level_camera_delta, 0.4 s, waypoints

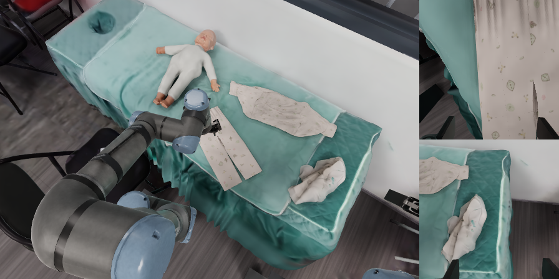R 496 602 87, 23 89 39, 87 0 -49, 88. L -23 912 407, 6 100 3, 94 -7 34, 88. Camera 1004, 0 92 40, 100 0 0

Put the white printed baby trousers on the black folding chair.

L505541470496486507500
